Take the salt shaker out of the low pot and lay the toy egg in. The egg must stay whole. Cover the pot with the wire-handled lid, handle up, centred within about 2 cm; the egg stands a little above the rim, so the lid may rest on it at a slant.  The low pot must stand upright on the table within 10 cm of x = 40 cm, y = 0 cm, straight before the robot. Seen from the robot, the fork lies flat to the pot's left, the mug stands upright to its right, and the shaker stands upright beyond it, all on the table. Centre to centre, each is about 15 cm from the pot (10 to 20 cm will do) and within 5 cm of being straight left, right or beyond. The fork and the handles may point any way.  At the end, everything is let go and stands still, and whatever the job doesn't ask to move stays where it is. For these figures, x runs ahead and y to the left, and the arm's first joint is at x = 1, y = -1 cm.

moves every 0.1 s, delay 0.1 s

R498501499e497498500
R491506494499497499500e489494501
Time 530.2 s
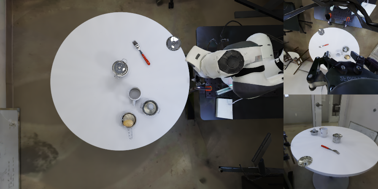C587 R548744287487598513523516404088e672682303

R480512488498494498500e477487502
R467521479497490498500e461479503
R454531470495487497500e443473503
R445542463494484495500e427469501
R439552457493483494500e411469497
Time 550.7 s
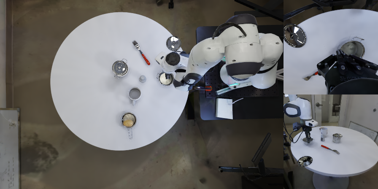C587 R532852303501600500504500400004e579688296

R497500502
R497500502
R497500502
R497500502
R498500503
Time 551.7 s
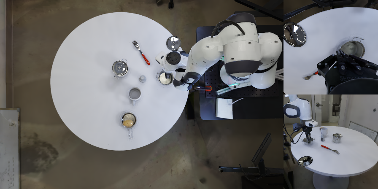C587 R531852304499600500504500400003e578688298

R501499500500500500526
R501499500500500500526
R501499500500500500523
R500499500500500500513
R500486500500500500505
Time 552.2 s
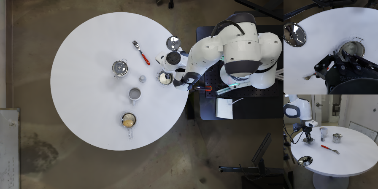C587 R531852304499600500504500400030e579688297

R500474499
R498460496
R498449491
R495444482498500499533
R493444476497501499533
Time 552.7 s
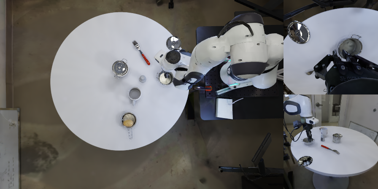C587 R528843304498600501505501400033e585684296

R490452470496502498529
R487460467495502498520
R482470465495502498510
R476477463495502498500
R473484460495502498500
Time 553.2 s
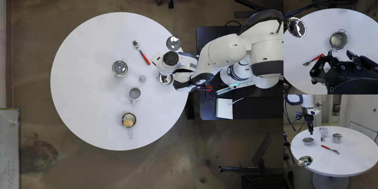C587 R522831293497600495506495400062e595678295

R471489457495503497500
R470493457495503497500
R469498457495503497500
R468501458495503497500
R467502458496502496500
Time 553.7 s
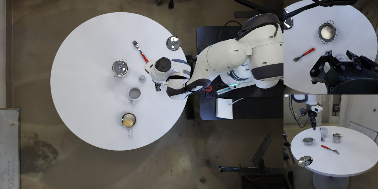C587 R512827278497599488506488401062e593679292

R467502458496502496500
R466502457495502496500
R466501457495503497500
R467501457495503497500
R467501457495503496500
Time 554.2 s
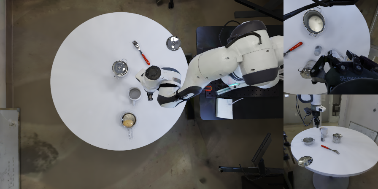C587 R501827264497598482506482402062e586684288

R467502456495502496500
R467502456495502496500
R467502456495502497500
R467502456496503497500
R467502456496503496500
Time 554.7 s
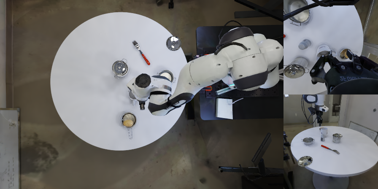C587 R491827250497597476505476403062e579689285

R467503456495502496500
R467504456495502496500
R467508457495502496500
R467511457496502496500
R476510468497502497500
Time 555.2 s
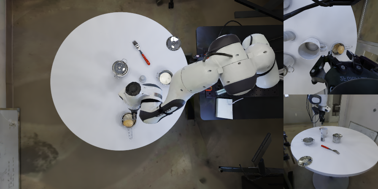C587 R480828235498595470505470405062e572697281

R479514471498502497500
R482516475498502497500
R483516476498502496500
R487513480499502496500
R491513485499502497500
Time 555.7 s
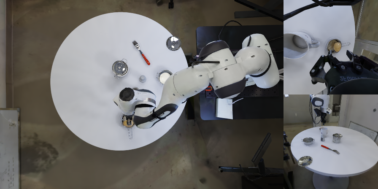C587 R474833228498594467504467406062e567704279

R494513488500502497500
R496512490500501497500
R496511491
R496511492
R496510492
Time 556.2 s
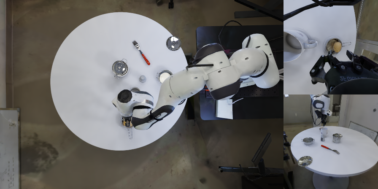C587 R473837226499594466504466406062e564708278

R496510492
R496509492
R497506493
R497504494
R497501494
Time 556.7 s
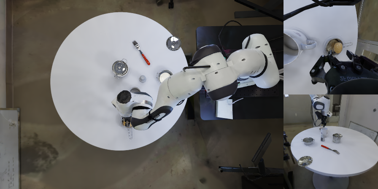C587 R473840226500594466504466406062e563710277

R497500494
R497500494
R498501495
R499501495
R500501496
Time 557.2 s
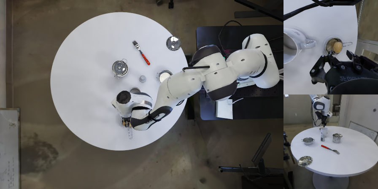C587 R472840225499594466503466406062e562711277

hold
hold
R501500503
R500500504
R501500503
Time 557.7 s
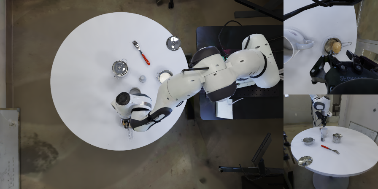C587 R472840224500594466502466406062e562712276

hold
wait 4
R502508499
R503516497500498500500
R503516497
R501519495
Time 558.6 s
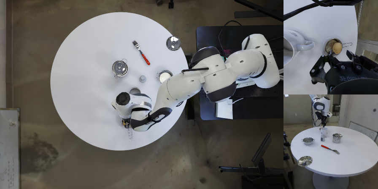C587 R473843224502594466502466406062e562713276

R498518493500497502500
R496516493499497502500
R495515493499498503500
R494513493499498503500
R494512494499498503500
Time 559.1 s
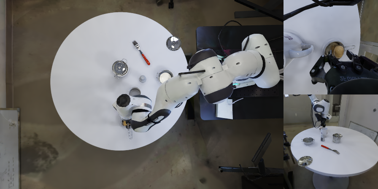C587 R475848222504594467503467406062e560716274

R493511493499498503500
R493511493499498503500
R493510494499498504500
R494509495499499504500
R494507496499499503500
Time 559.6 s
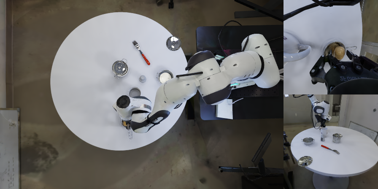C587 R474851221504594467503467406062e559718274

R495504496499499503500
R494502497499499503500
R494502497499499503500
R495502497499499503500
R495502497499499503500
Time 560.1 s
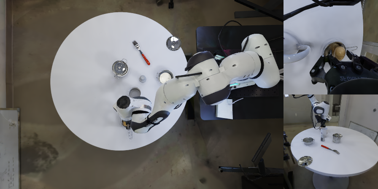C587 R474852221503594467503467406062e559719273

R496502497499498503460
R497502499499499502460
R498501500499499501460
R499500501499499500460
R500500501499500500460
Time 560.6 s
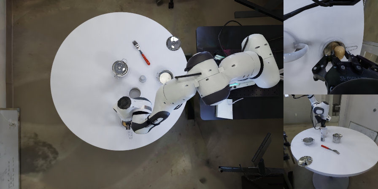C587 R473852220501594467505467406044e559720273

R500500501499500500460
R500500501500500500460
hold
hold
R501488500
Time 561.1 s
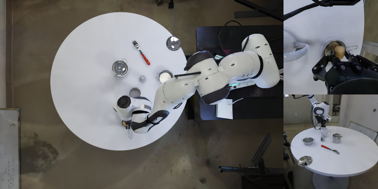C587 R473852220501594466505466406044e559719274

R501475500
R504462503
R508451507
R518449515502500498490
R529450524504500497490
R538458533506501496490
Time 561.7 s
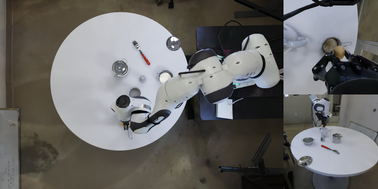C587 R471840221498594465507466406044e562713275

R543464539506501496490
R547472543507502496490
R549478544507502496490
R550483545507502497490
R549486545507502498490
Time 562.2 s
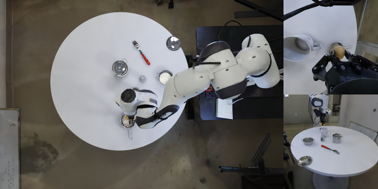C587 R481833233501596471507471404044e569701279

R548488545507502499490
R546489544507501500490
R546489544506501500490
R545489543506501500490
R544489543506501500490
